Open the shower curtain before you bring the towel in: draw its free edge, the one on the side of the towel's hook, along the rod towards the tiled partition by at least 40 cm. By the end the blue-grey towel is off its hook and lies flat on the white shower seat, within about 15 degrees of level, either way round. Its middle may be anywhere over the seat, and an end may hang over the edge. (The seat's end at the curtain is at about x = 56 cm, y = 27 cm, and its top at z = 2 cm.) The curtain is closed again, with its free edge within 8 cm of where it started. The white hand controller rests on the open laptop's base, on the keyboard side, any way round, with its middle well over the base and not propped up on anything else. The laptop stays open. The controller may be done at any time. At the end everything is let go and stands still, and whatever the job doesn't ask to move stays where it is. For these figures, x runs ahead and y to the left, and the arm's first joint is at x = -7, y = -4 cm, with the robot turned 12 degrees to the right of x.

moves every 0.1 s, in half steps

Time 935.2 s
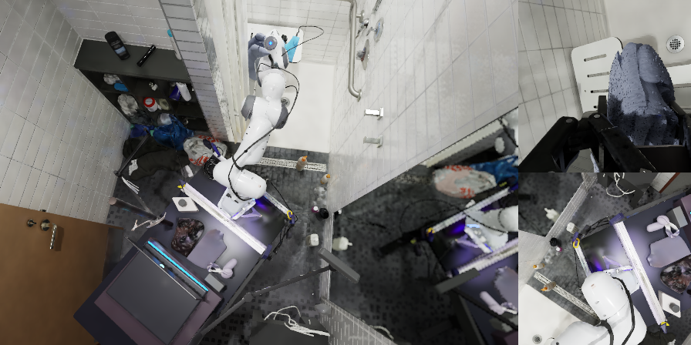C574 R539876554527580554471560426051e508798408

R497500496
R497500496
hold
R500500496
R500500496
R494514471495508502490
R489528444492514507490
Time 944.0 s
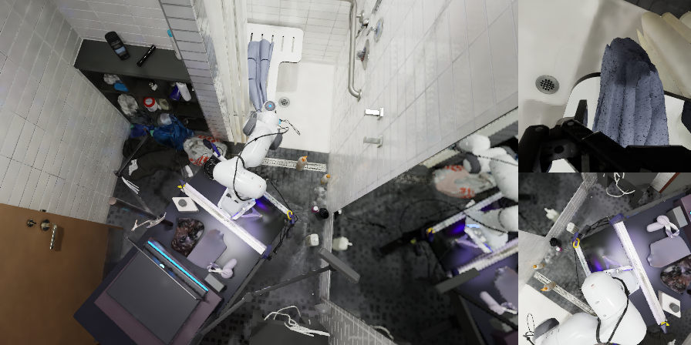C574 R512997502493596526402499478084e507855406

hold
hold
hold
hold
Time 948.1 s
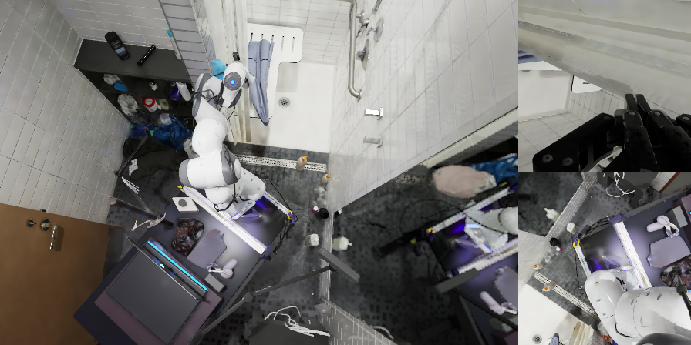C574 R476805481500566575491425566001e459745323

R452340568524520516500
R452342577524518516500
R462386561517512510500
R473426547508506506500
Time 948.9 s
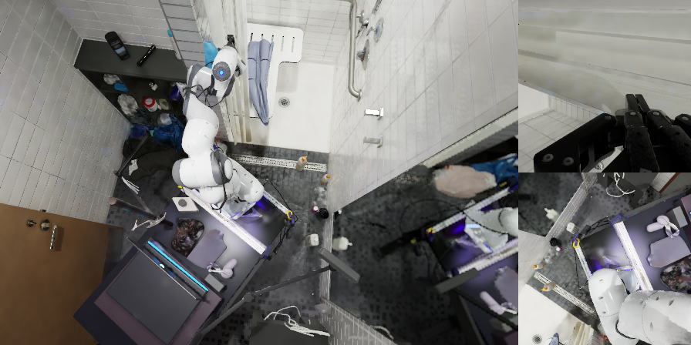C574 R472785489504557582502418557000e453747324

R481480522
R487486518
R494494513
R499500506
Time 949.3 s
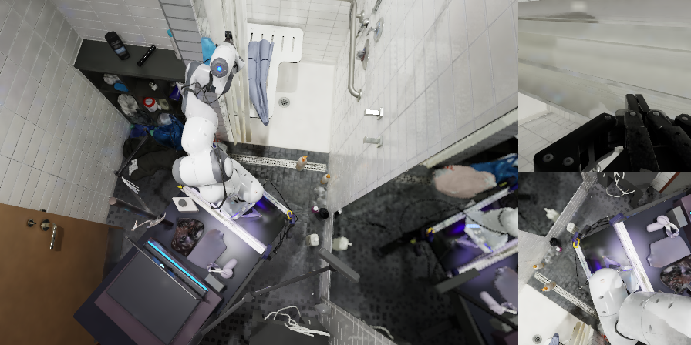C574 R469783491503557582502418557000e453747326

hold
hold
hold
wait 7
R500502527
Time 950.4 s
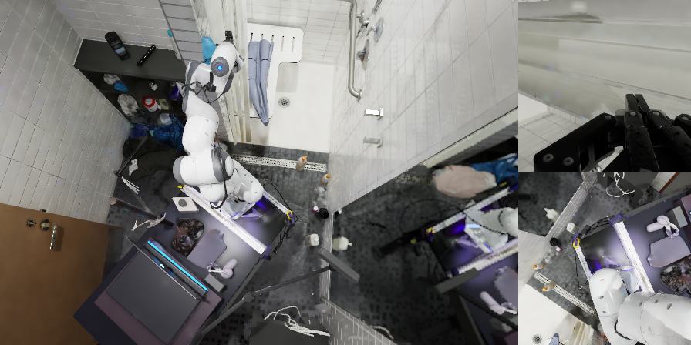C574 R469783492503557582502418557000e454747327

R504506557
R505506578
R518506597
R529504607504500506500
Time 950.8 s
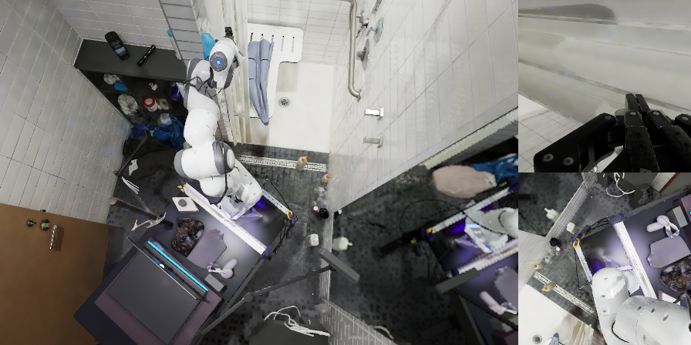C574 R469784498505558581500419558000e455746333

R529500592503500508500
R548494576505498509500
R564490562505498509500
R572488552505498507500
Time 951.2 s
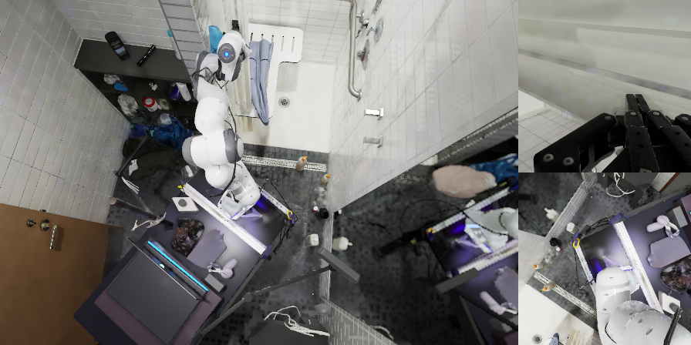C574 R478786508505558581502419558000e463744343

R582490542505498504500
R594492532
R603492525504500502500
R579492520
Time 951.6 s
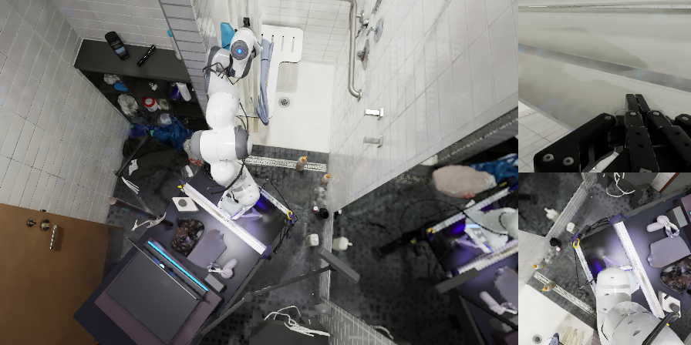C574 R490785512505558581503419558000e470743347

R578492513
R581494508504502502500
R592494502
R577494501503502504500
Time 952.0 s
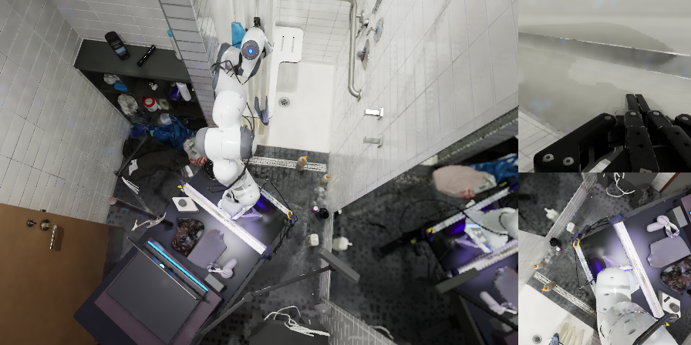C574 R502785511507558581504418557000e474743349

R579496502503502504500
R583496502501502503500
R591498499501502503500
R577498501
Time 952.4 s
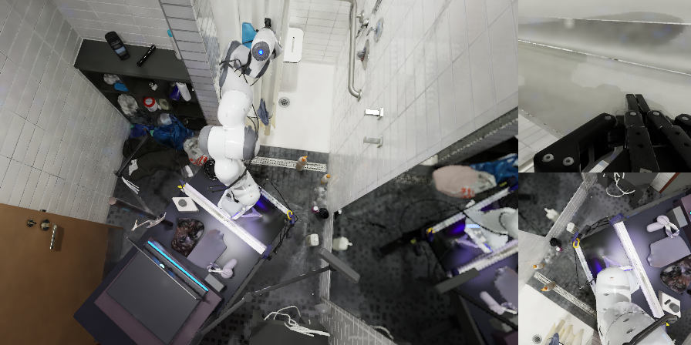C574 R514785510510557581505418557000e476743349

R580498500501502503500
R582498500501502503500
R592498498501502503500
R580498499
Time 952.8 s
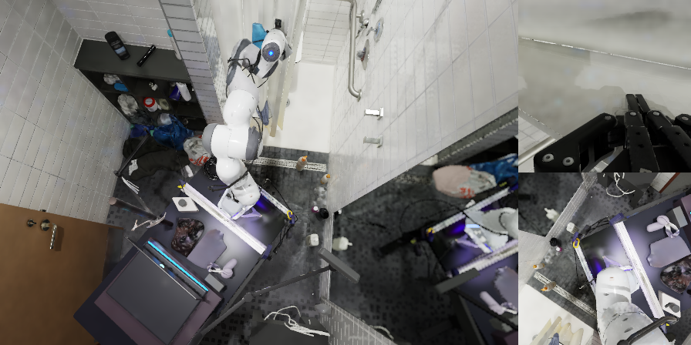C574 R526785509512558581507418557000e479743350

R585500499502502505500
R588500498503502504500
R597500496503504504500
R583500498
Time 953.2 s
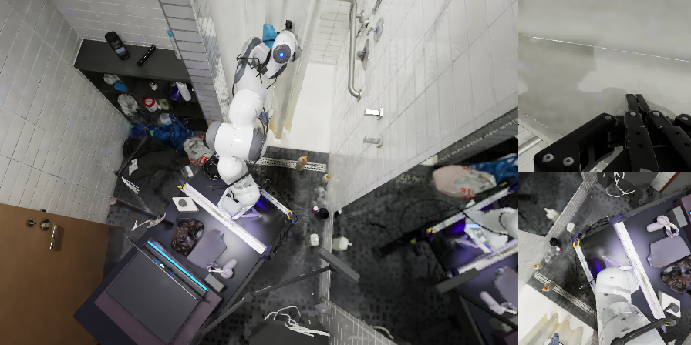C574 R538784507514557581509418556000e483743351

R587502495
R591502495501502503500
R601502493
R586502497501502503500
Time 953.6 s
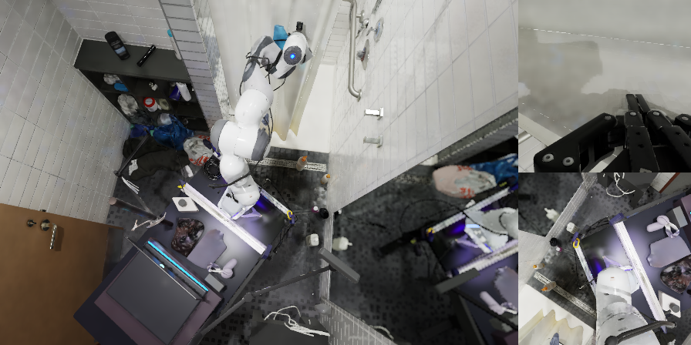C574 R550784504516557580510418557000e486744352

R588502498
R589502499501502503500
R597502496501502503500
R583502498
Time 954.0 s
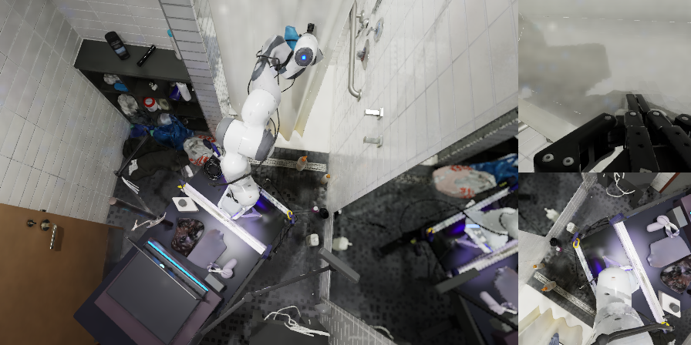C574 R562784502518558580512418556000e490744353

R552502474498502504514
R520502450496502505505
R498498426494504504500
R490498429492502503495
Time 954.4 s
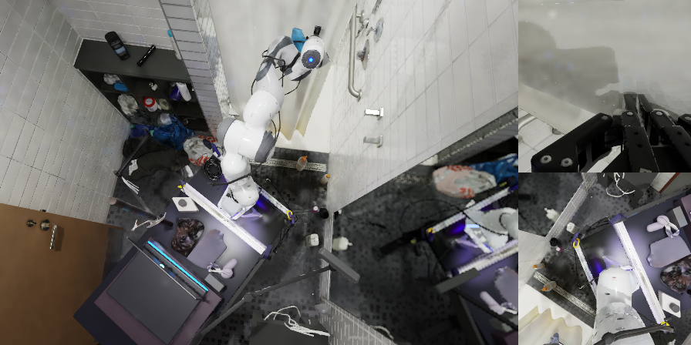C574 R567784497518559578515419557005e490744352

R483504414490504502505
R482510403488504503505
R484516390487506505505
R487516407489504504500
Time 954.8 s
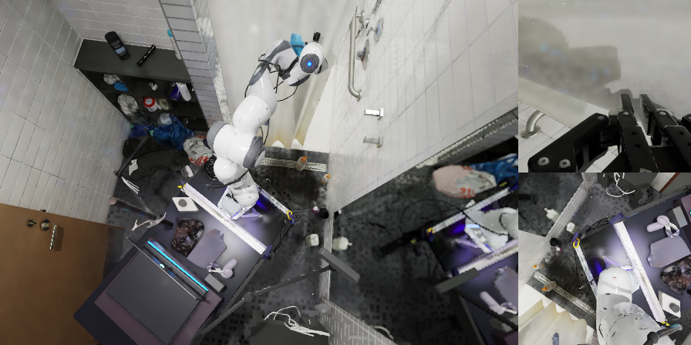C574 R565783486519564575517423561010e481742346

R490518404488504503500
R491524403487504505500
R493528395486504506500
R493524412488504506500
